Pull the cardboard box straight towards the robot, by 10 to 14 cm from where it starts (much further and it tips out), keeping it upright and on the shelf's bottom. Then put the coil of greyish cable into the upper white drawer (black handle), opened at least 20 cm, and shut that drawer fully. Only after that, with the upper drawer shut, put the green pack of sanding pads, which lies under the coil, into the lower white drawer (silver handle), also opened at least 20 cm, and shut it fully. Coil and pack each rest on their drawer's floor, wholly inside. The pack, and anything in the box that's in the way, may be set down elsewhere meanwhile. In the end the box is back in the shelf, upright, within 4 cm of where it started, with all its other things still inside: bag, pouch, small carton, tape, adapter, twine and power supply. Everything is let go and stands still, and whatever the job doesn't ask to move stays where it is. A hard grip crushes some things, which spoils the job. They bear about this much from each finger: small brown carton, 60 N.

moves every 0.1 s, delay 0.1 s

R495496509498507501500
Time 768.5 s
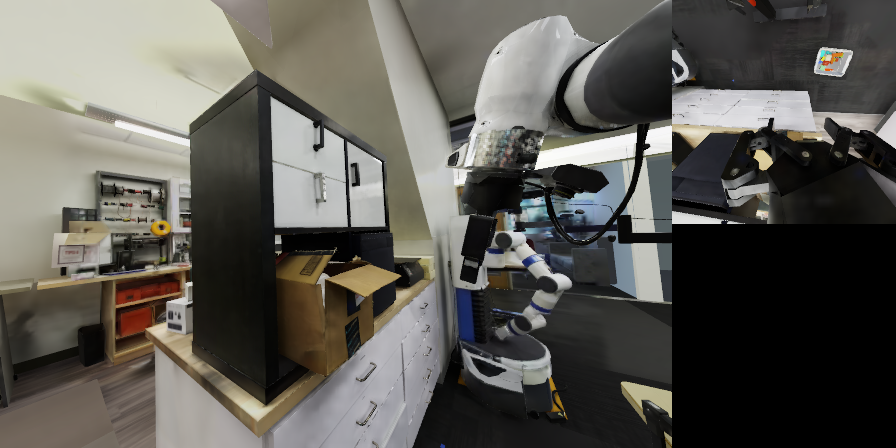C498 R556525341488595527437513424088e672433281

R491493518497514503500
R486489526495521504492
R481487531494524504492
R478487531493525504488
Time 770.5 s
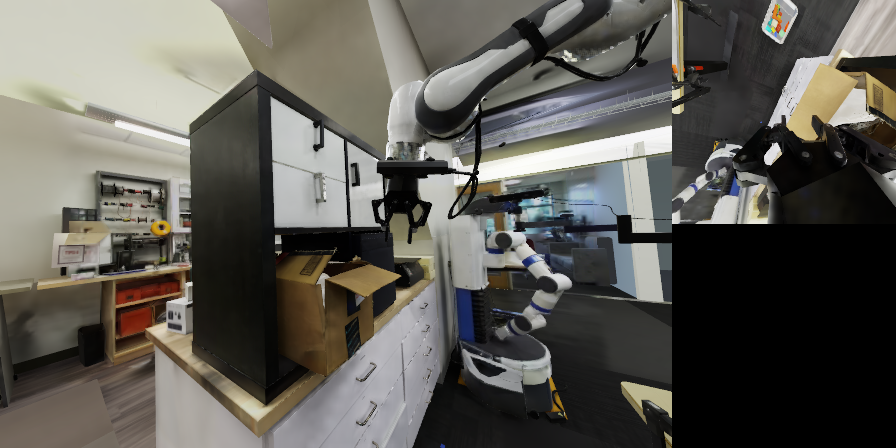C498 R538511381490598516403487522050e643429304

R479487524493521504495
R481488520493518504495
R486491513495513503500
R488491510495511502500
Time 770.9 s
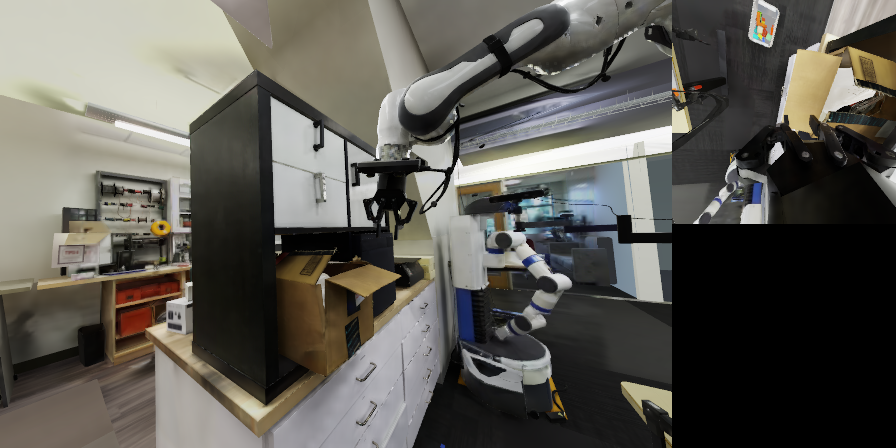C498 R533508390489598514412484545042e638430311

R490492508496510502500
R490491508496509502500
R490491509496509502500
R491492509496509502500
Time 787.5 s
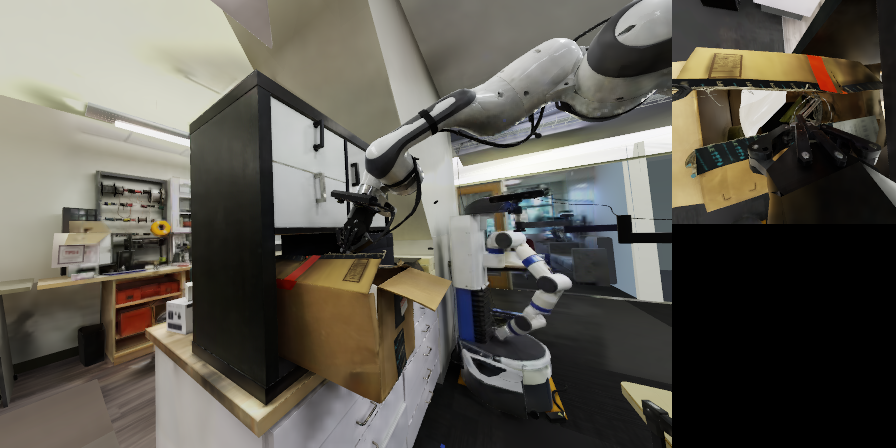C498 R503524404456589492429470564001e623441334

R479528481488494499500
R479528481488493499500
R479527480488493498500
R484522479489494499500
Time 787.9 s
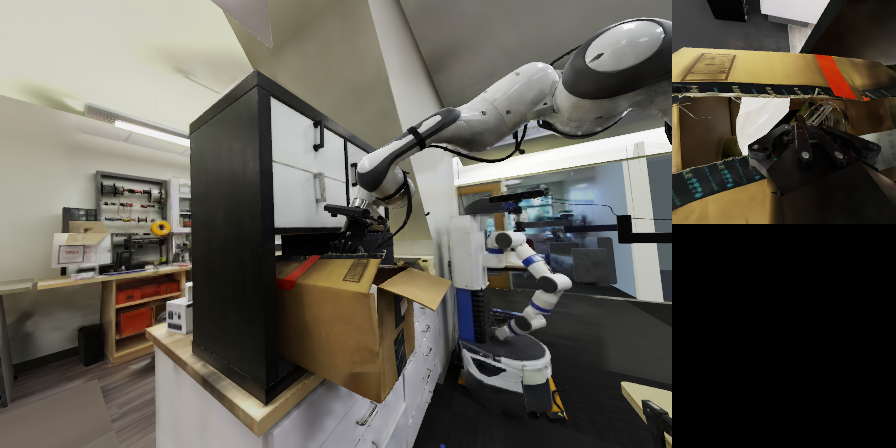C498 R498535401457589483427478565001e618447341

R489518478490494499500
R502509475492495500500
R513501472494496500500
R522495469495496500500
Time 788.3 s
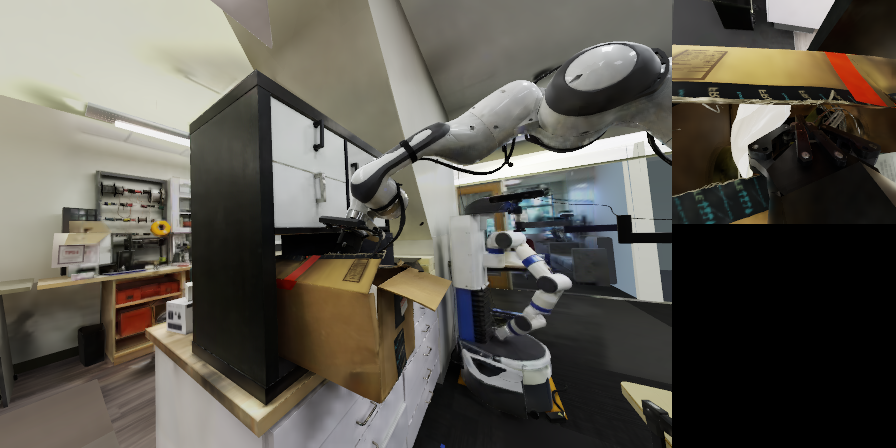C498 R495542398458588476426482564001e615451344

R530493465496496499500
R537492463497497499500
R540491462498497499500
R542491462
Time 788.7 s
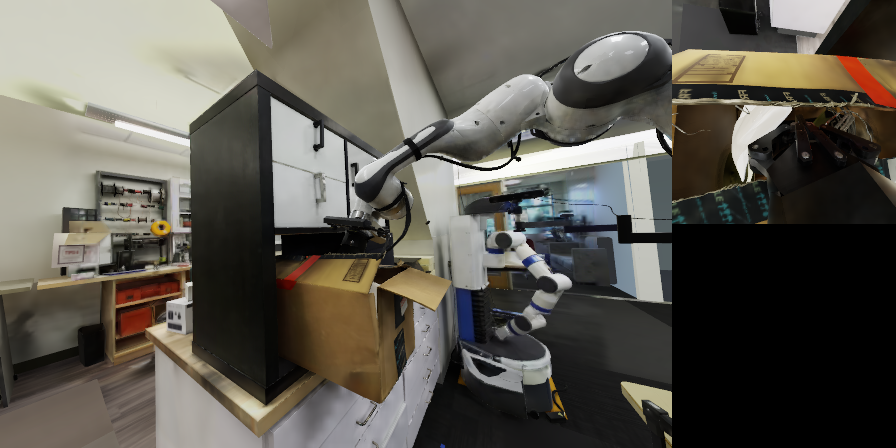C498 R498542394458587474425483564001e616449343

R542492462
R534494468
R525495474
R521482486502499499500
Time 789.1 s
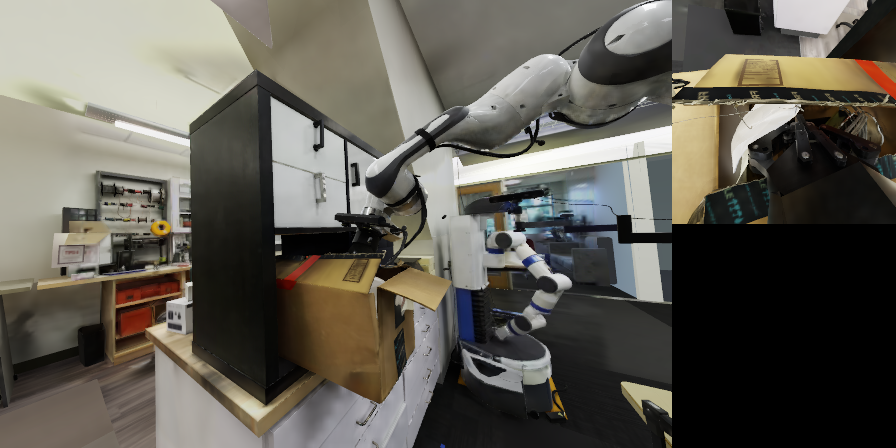C498 R507541388459587473424484563001e622442336

R520469495505499499500
R521458502507500498500
R525452505509500497500
R527453509511500495514
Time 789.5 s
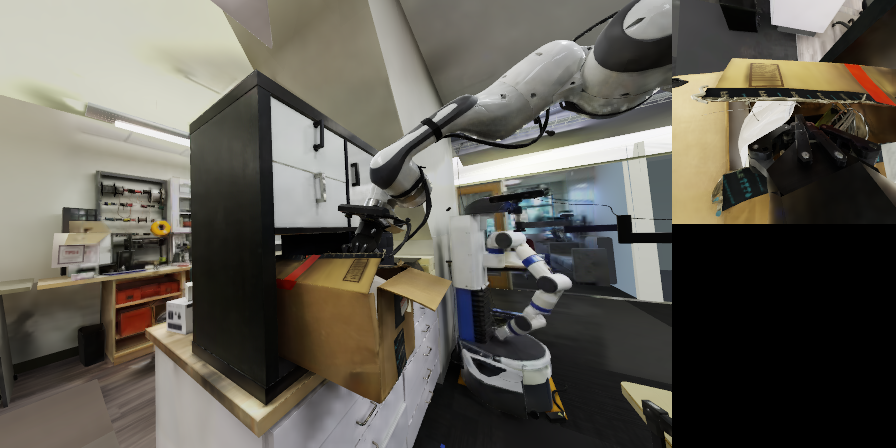C498 R508533391457588478425479563001e625440333

R527456511512501493500
R524462515514501492515
R519467520516501491500
R514471525518502491516
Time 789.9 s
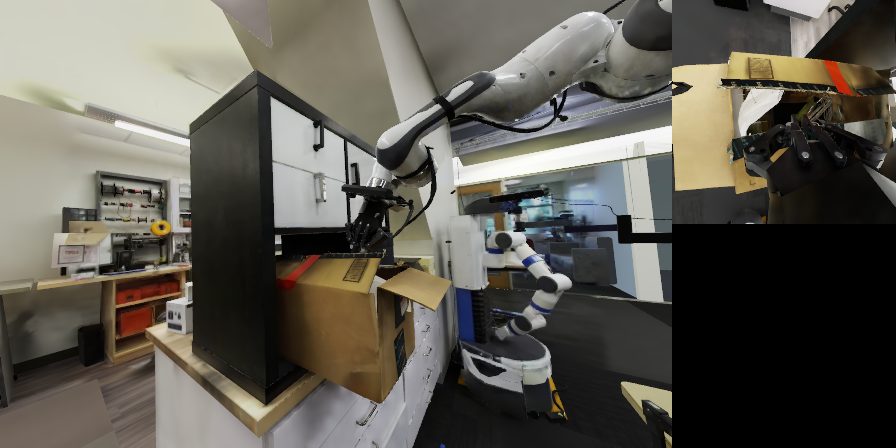C498 R512520398459591493426471561015e628436328

R509473528520502492514
R507482517514501494512
R507489505507501495500
R509495498503500496500
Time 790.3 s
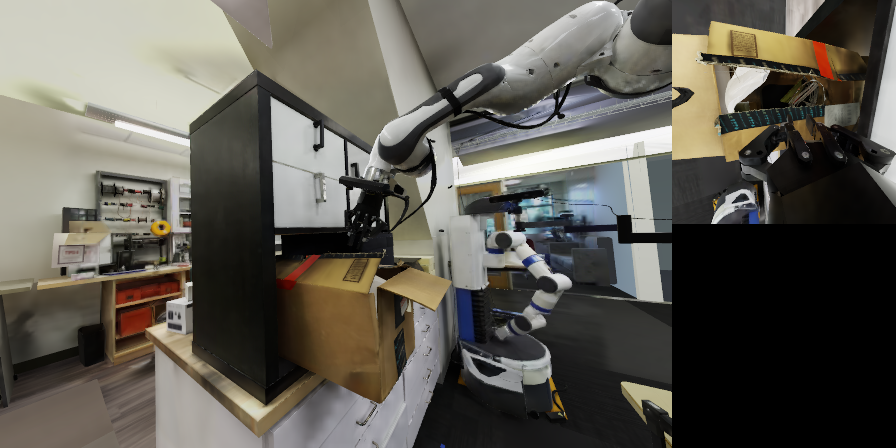C498 R513513407463592509426464557030e629435326

R510497496501500496500
R509498495501500496500
R509498494501500496500
R508498494500500496500
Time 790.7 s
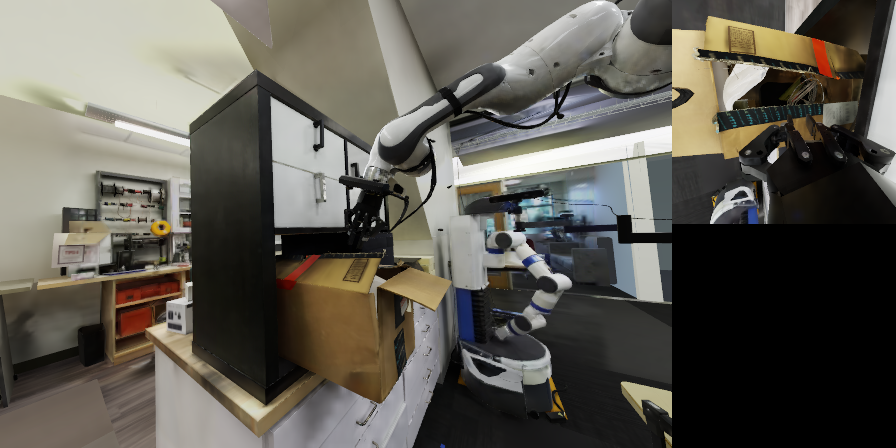C498 R513513408463592511426464556030e629435326

R508498493500500497500
R507498495
R505499498
R503502499
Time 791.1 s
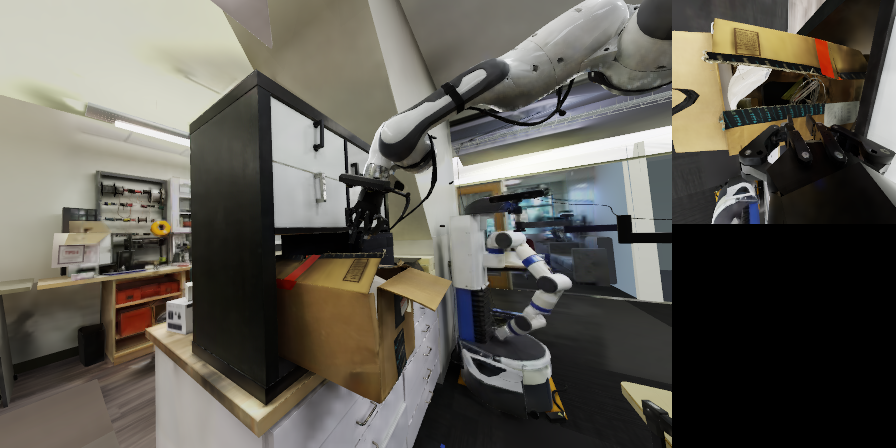C498 R514512406466593511424465556030e629435325

R502504499
R501504499
R500503499
hold
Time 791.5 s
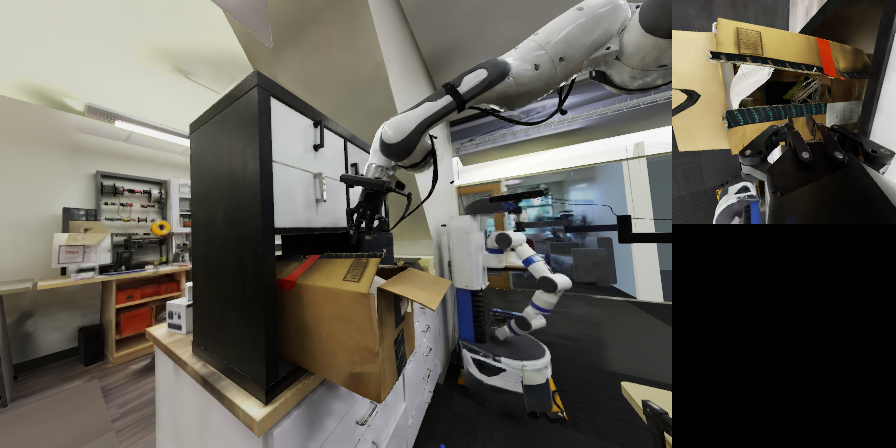C498 R515512406467594511424466556030e630435325

hold
R499499501
R499499501
hold
hold
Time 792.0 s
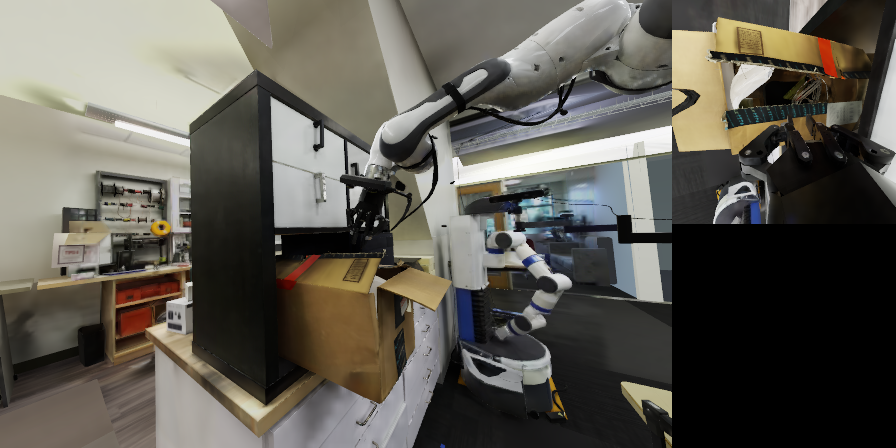C498 R515512406466594511424466556030e630435325

hold
hold
R499484494504494500500
R498467488509487501500
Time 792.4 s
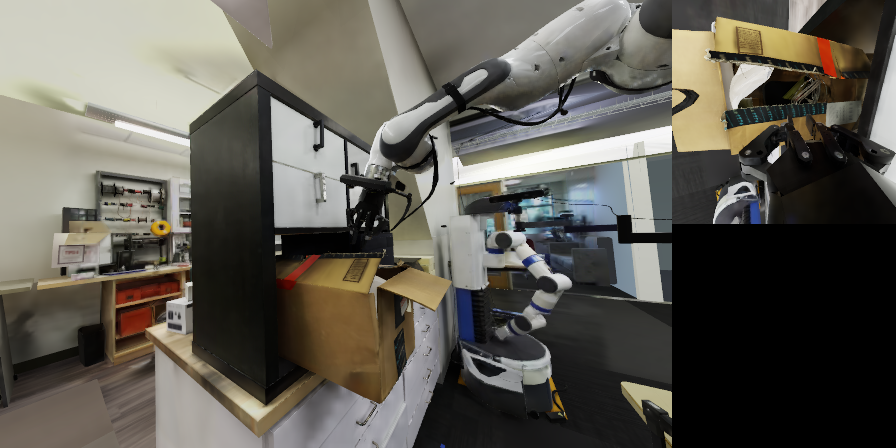C498 R515512406466593512424466556030e630434324

R498453482513481501500
R498445478514479501500
R500445477515478500500
R501448477515477499500
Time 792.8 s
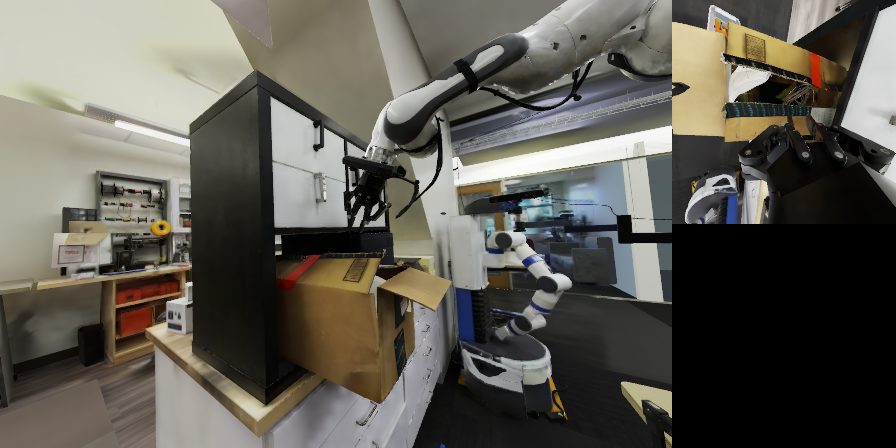C498 R513499402462591517418458538030e633432319

R502451478515477499500
R502452479514477499500
R501454480514477498500
R499454481515477498500
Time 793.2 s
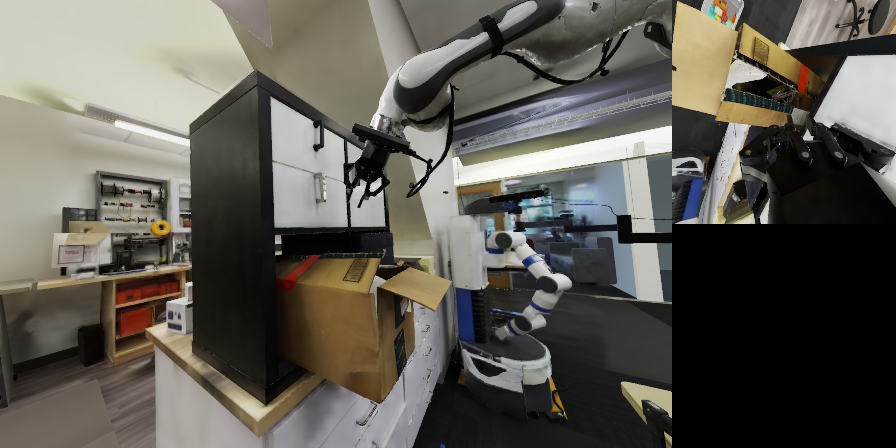C498 R513482396456587524413453512030e638430311

R497455485516478498500
R494456490516479498500
R492457497518481498506
R489458504520482498506
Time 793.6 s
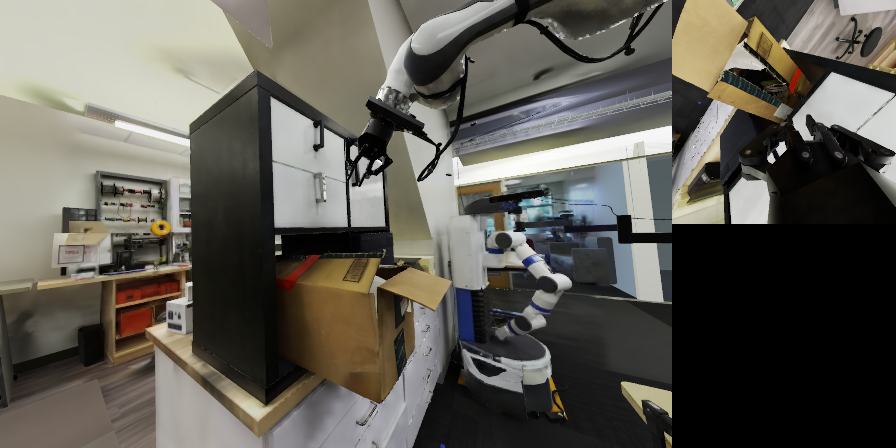C498 R513468392452583529412454486030e642429305

R486458508521482499509
R485459509521482499500
R485459509521483498507
R486458509521483498500
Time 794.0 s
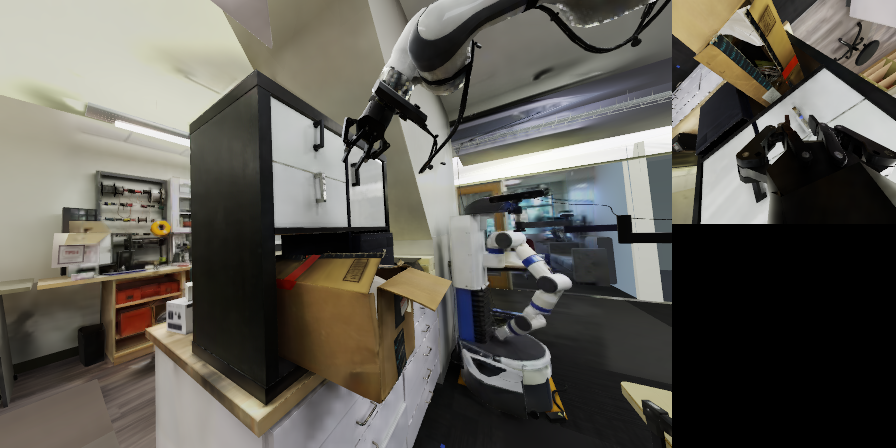C498 R511456393447576538416461462039e644429303

R486458509521483498507
R486457509521483498500
R487457510521484498506
R487457510522484498500
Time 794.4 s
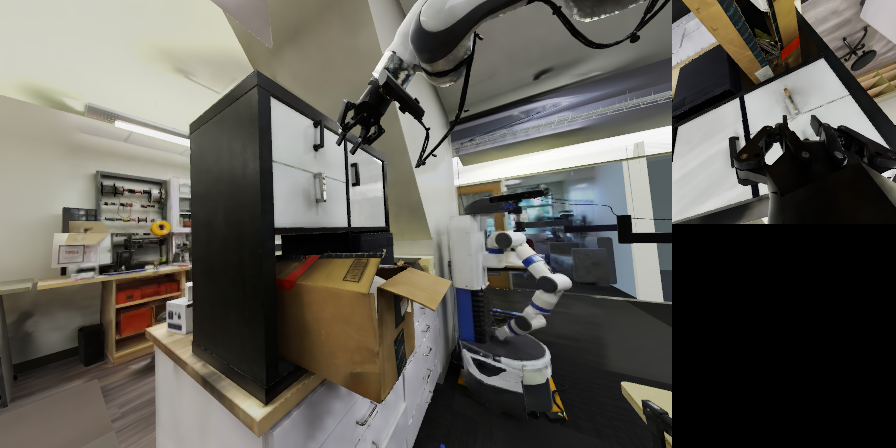C498 R509445395442568545423470444046e644429303

R487458511522484498507
R487459512522484498500
R485464514519485498507
R483468515517487498500
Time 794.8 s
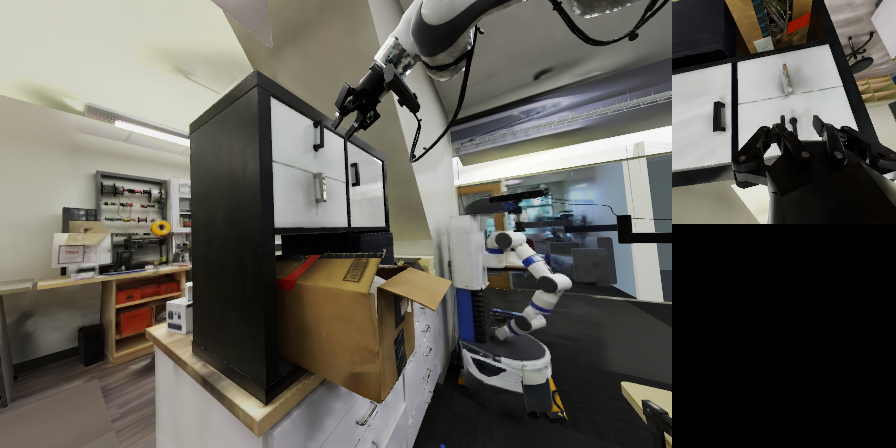C498 R506431396434556550434488426053e644429303

R476479519512490499500
R468488522508492499500
R463498526504495499500
R461502528502496499500
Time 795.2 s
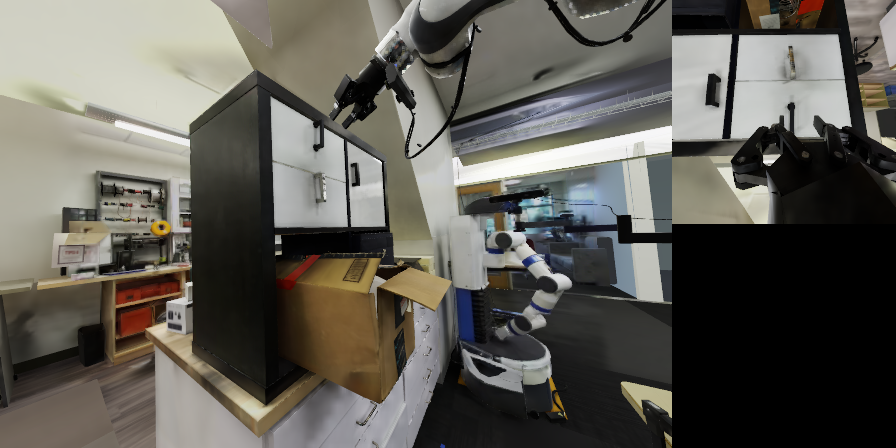C498 R505424398431551551440498420057e643429304

R462503527501497500500
R469501523
R473500520
R477499517
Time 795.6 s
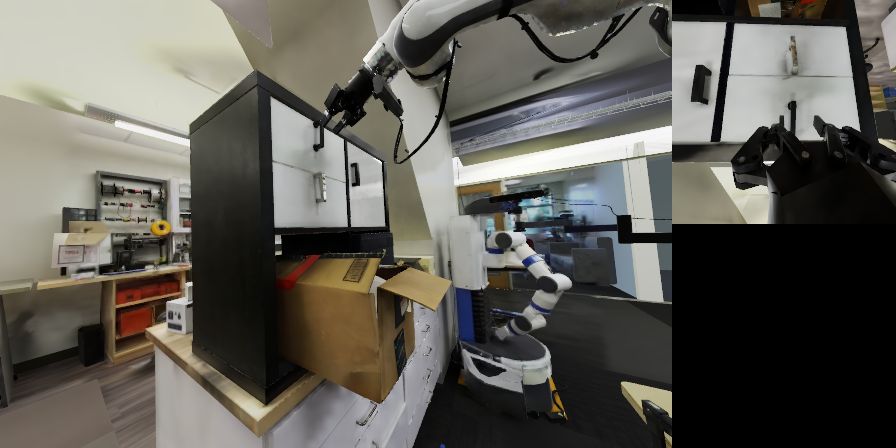C498 R498426403430550551441500419057e638430311

R479499516
R479500515
R479501516
R479502516
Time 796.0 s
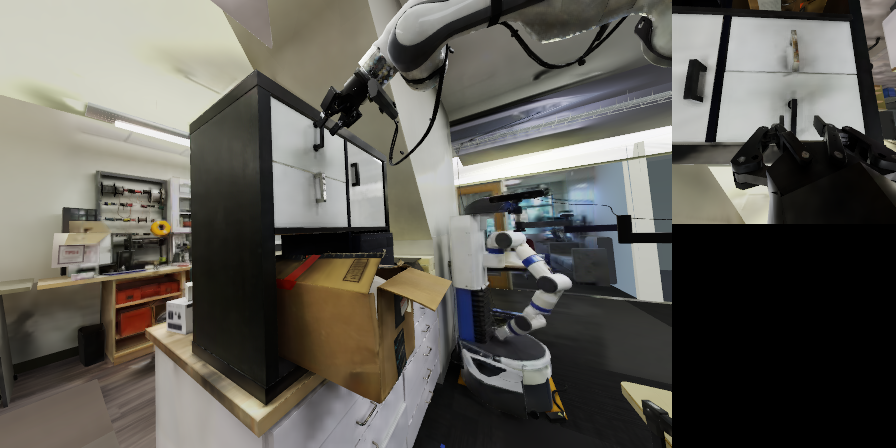C498 R495426405430550551442501419057e635431313

R479502516
R482501514
R484501512
R487500511
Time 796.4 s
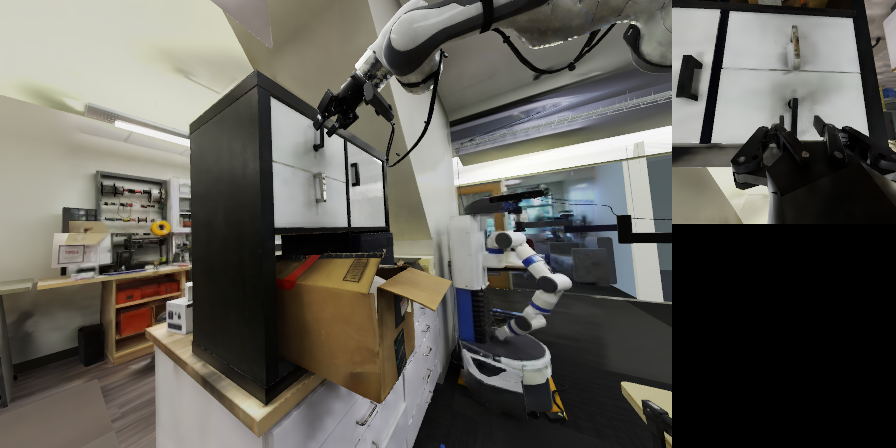C498 R492426406430550551442501418057e633432315

R488500510
R488500510
R488501510
R489500509
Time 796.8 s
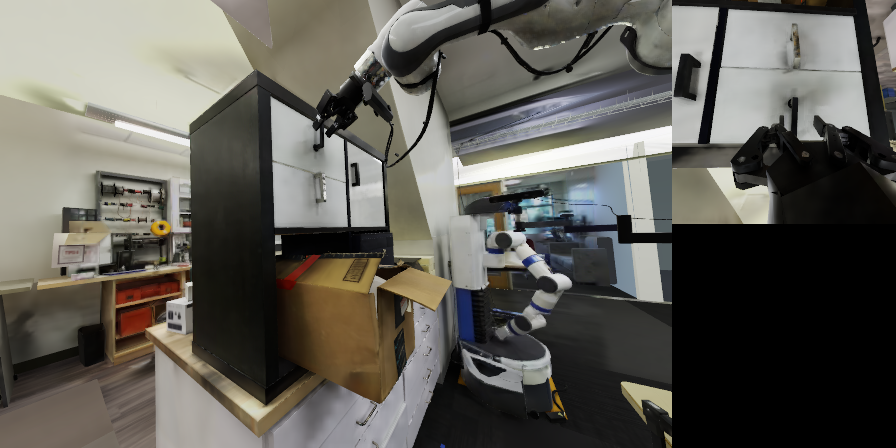C498 R492427407429550551442501418057e632432316

R492498508
R495494504
R499493501
R501494498
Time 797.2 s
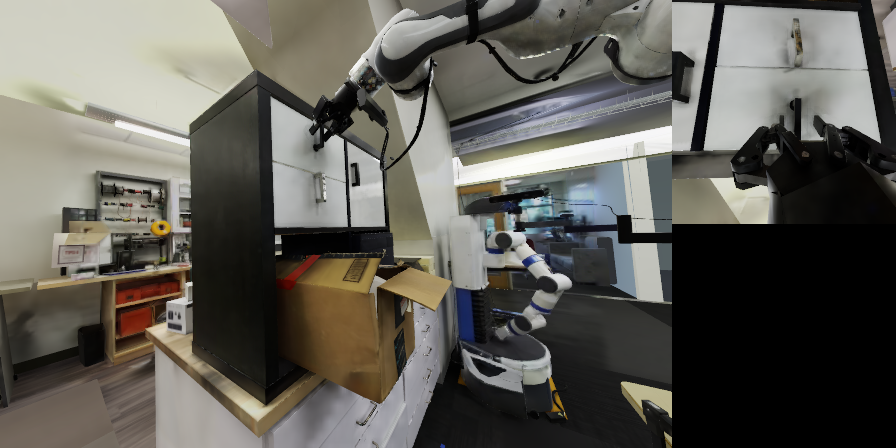C498 R489428410429550550442500418057e630433319

R503496497
R503499497
R503501498
R503502498
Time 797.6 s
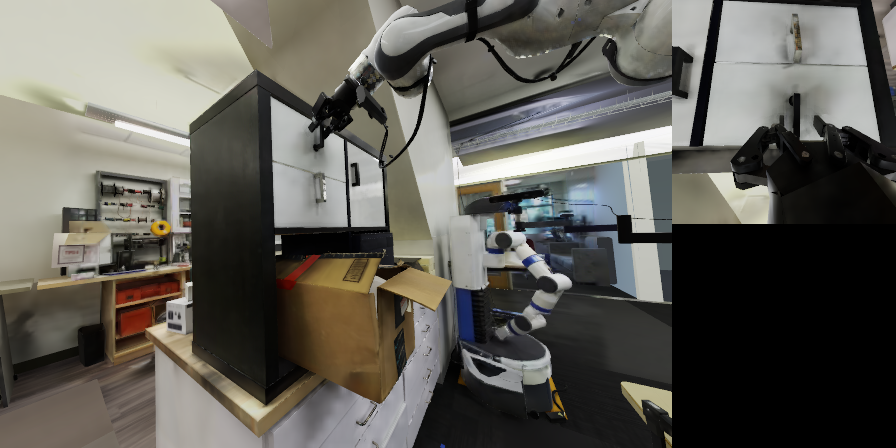C498 R488426409429550550442500418057e629434320

R503502499
R503502499
R503502499
R503502499
R503502499
R503502499
R503502499
R503501499
R503500499
R503499499
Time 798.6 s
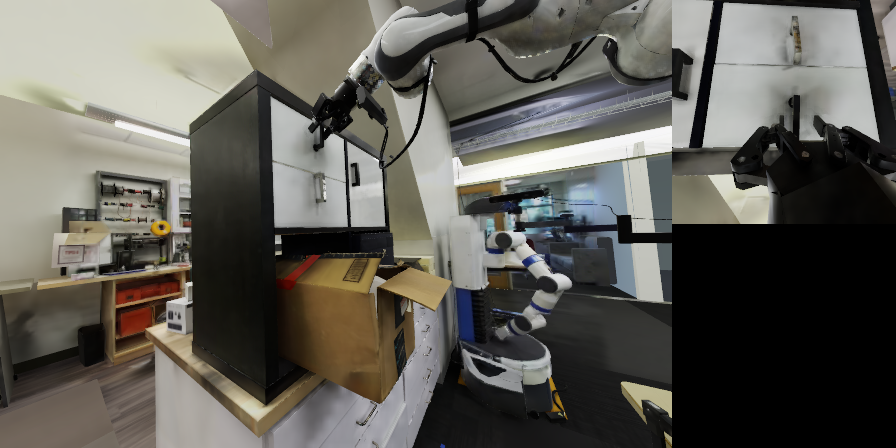C498 R488427409429550550443500418057e629433319

R502499500
R502499501
hold
hold
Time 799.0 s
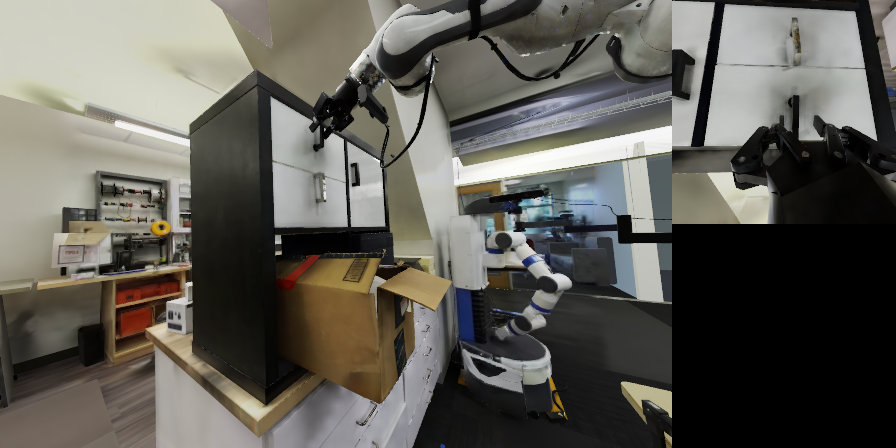C498 R489426408429550550442500418057e630433319

hold
hold
hold
hold
R499500500500500500460
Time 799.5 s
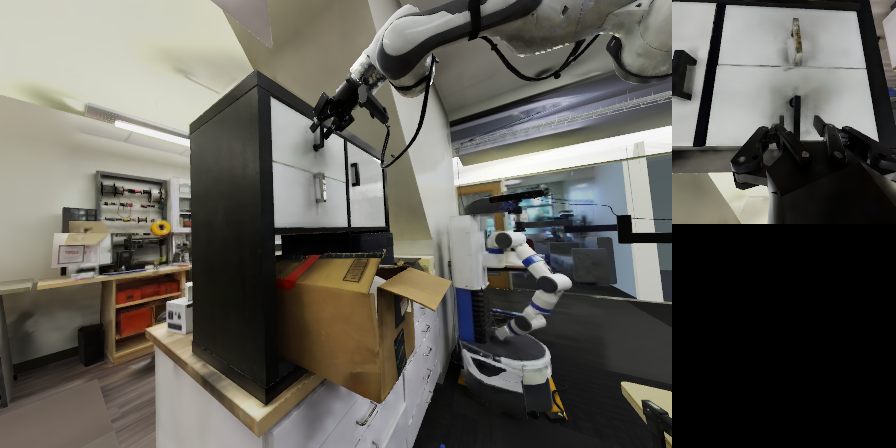C498 R490427409430550550442500418057e630433319

R499500500500500500460
R499500500500500500460
R499500500500500500462
R499500500500500500477
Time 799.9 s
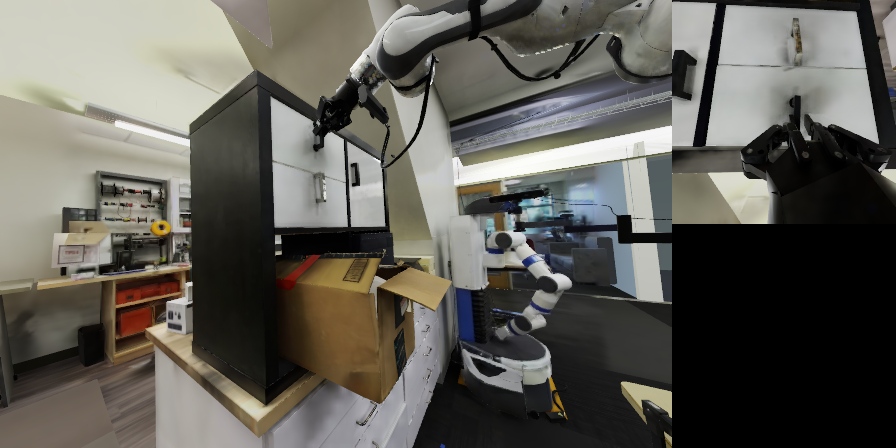C498 R490427409430550550442500419019e630433319

R495500496500499501487
R495500495500499501488
R495500495500499501488
R495500496500499501488
R495500496
R495500496
R495500496
R495500496
R496500495
R497500494
R499500493
R502500491
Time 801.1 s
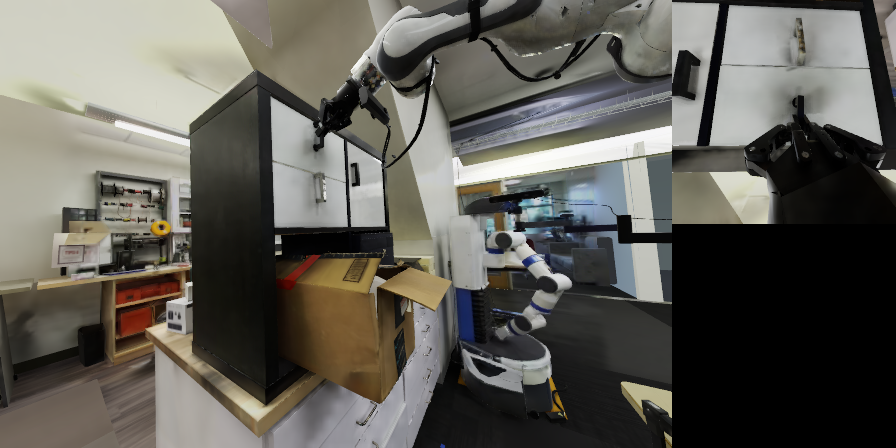C498 R490427410430550551442501419012e630433319

R507500488
R512500484
R519500479
R525500475
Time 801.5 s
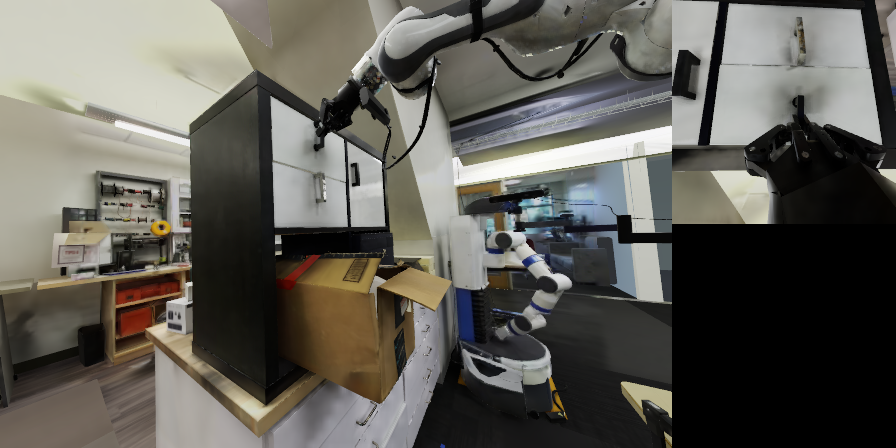C498 R491426410429549551442501419012e632432317

R531500470
R536500467
R541500463
R545500460
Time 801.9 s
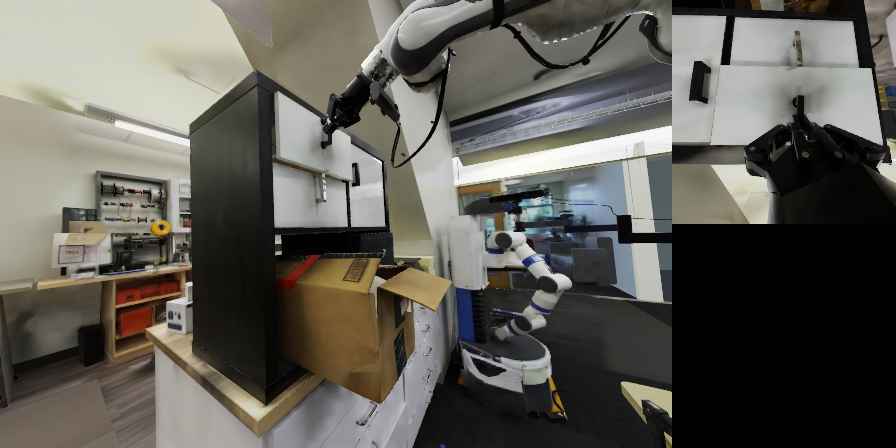C498 R498426405430549552441501419012e638430311

R548500459
R549500458
R542500463
R541500463
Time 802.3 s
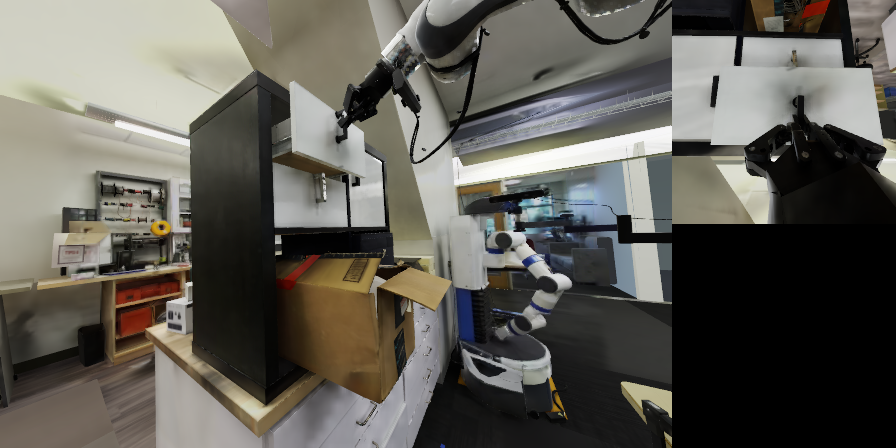C498 R509426397430549552440501420012e647428301

R541499463499497500490
R536499467499497500490
R538499465499497499490
R541499463499497499490
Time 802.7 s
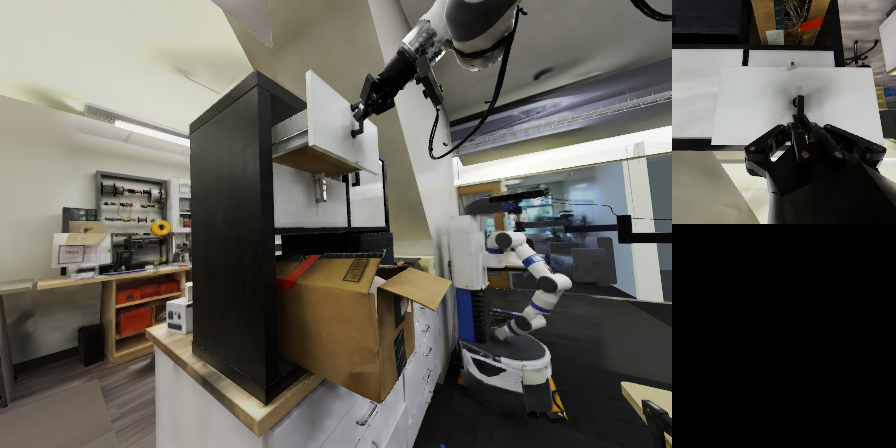C498 R519426390430549553440501420012e656429292

R537499466499496499490
R539499465499496499490
R540499464499496499490
R537499466499496499490
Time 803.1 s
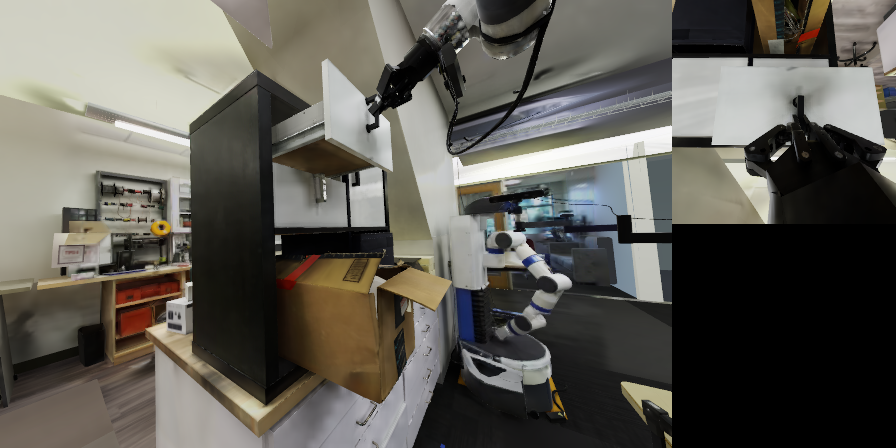C498 R528426383431549553440501420012e664431285

R534499468499496499490
R527499473499496499490
R520499478499496499490
R512499484499496499490
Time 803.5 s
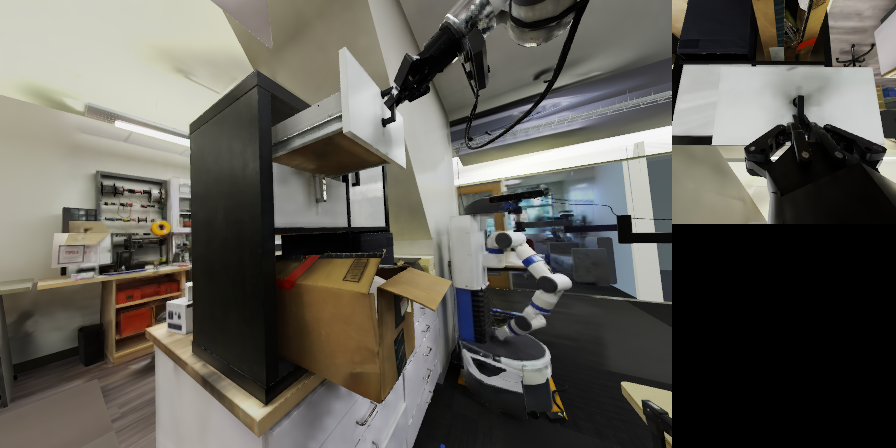C498 R537426377431549553439500420012e671434279

R507499487499496499490
R504499489499496499540
R503499490499496499540
R503499490499496499540
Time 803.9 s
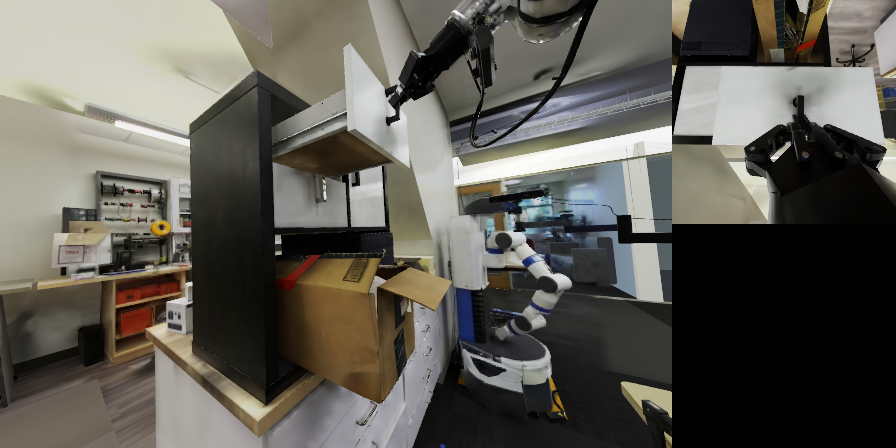C498 R538426376431549553439501421012e673435277

R505499493499496499532
R507498497499498500519
R507498501499499500507
R505499503
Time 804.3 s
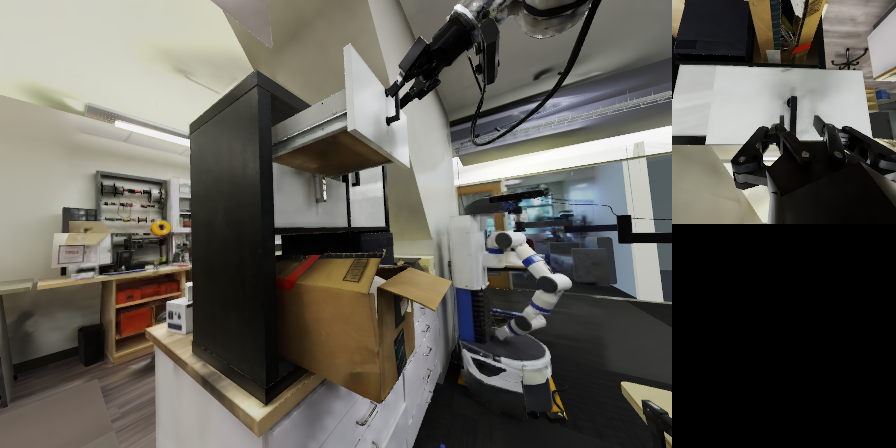C498 R538426373429550550442501418056e674435277

R502501503
R499501502
R498501501
R498500500
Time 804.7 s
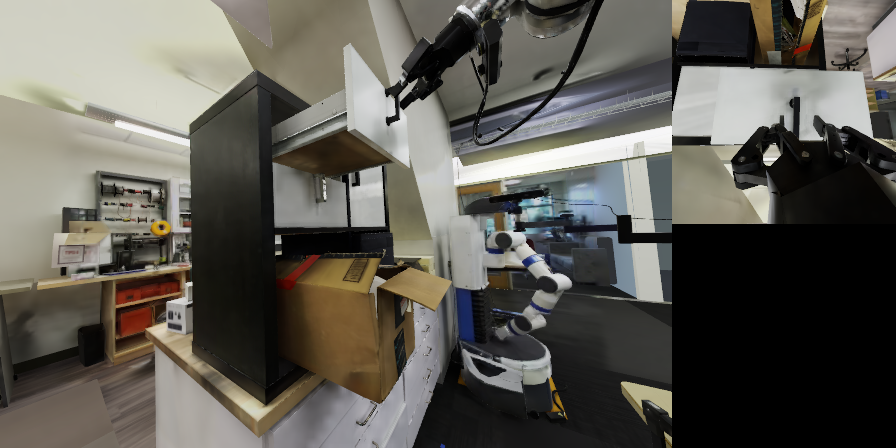C498 R540426373429550550442500418056e675436277

R498499501
R498499501
R511500493499500499500
R523501484498501499500
R529501481497501498500
R530508480493504500500
R527516482488507502500
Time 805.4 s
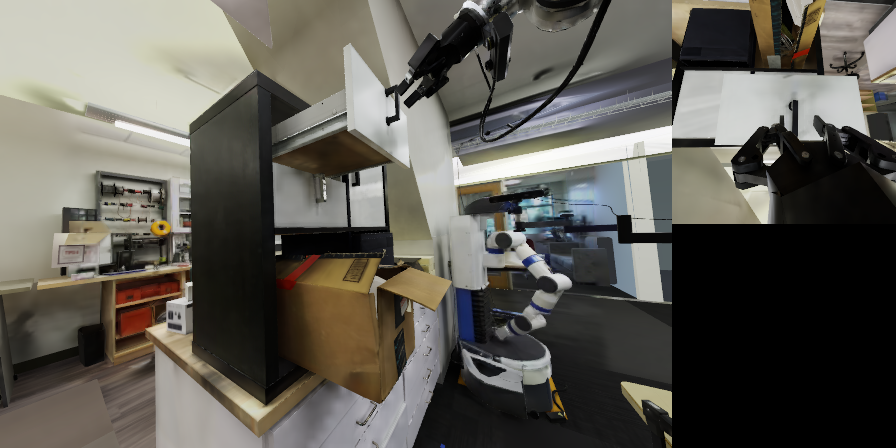C498 R543427371430553549442499418056e678437275

R519527489484511505500
R513533495481514506500
R510536499479516506500
R509537502479517506500
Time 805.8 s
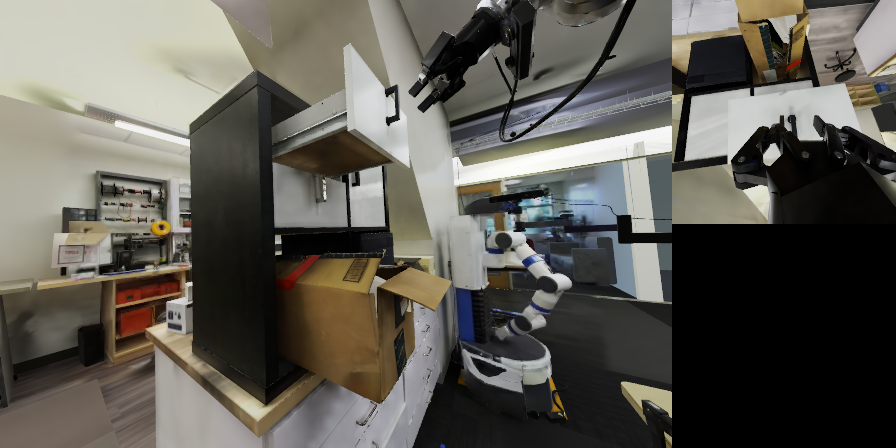C498 R548434366431557545437484424056e682440271

R508535502479517506500
R508534502479518506500
R507533501480518507500
R506532502480519507500
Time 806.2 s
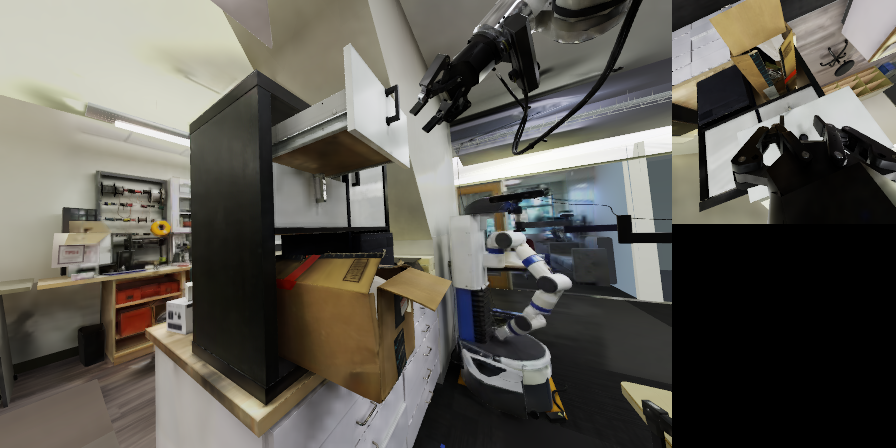C498 R549445367433563539429463440056e681440270

R504531503480519507500
R502530505481519507500
R500529508481520507505
R496528510481520507505
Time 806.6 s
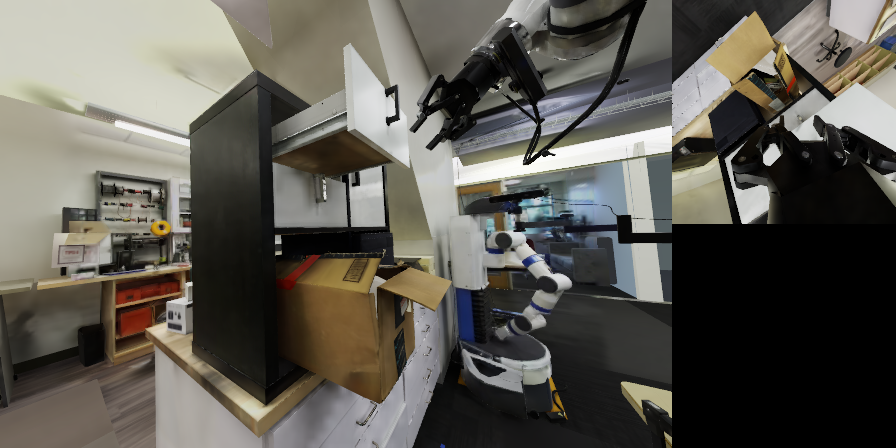C498 R549455367434567535425447461056e680440269

R493527513482520507507
R489527516482520507500
R485528519482521507505
R483528520481521507500
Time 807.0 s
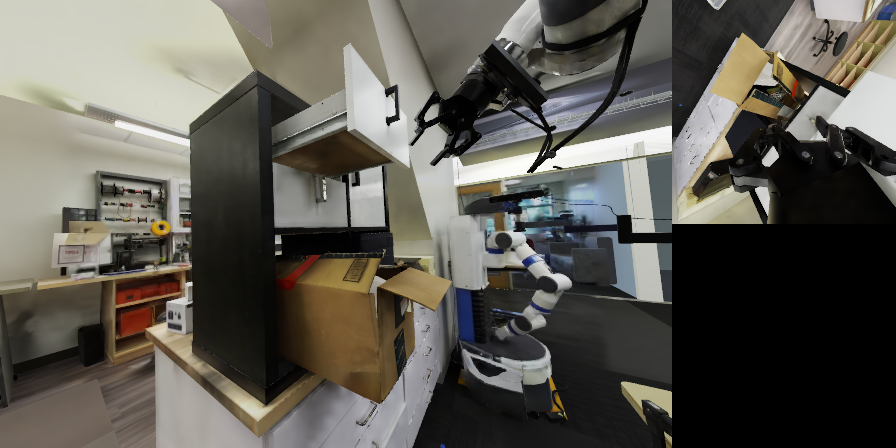C498 R549462367435569532424437483063e678440268

R482529521481521507505
R482528522481520507500
R482528522481520507505
R482529522481520507500
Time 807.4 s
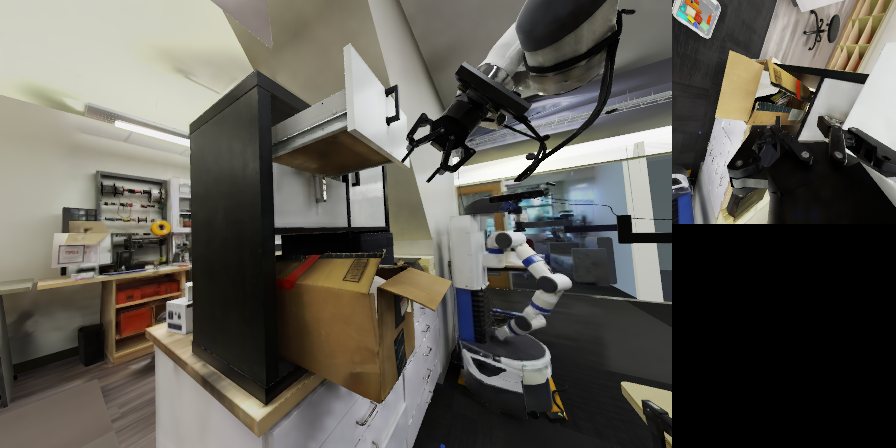C498 R545472370435571529429430513069e672437270

R478532523483519507500
R475536525485517506500
R478529522489513504500
R476531524492511503500
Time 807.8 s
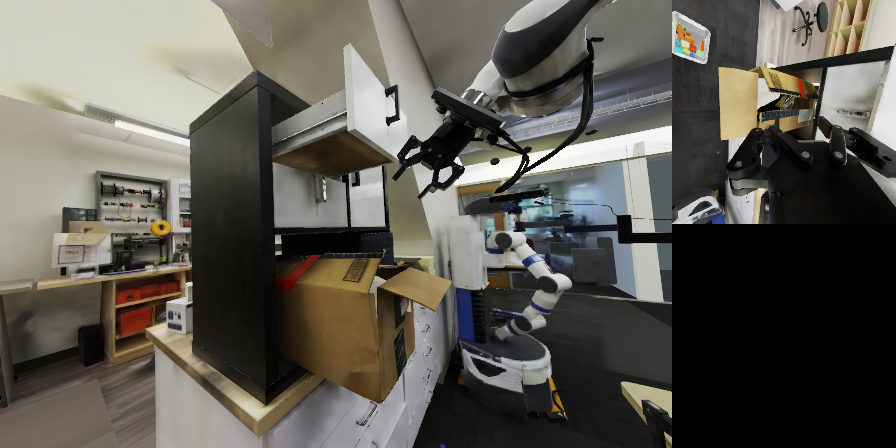C498 R541480374435571527437430534071e668435274

R474531525493510503500
R470534526493510504500
R474527522495508503500
R472528523495507503500
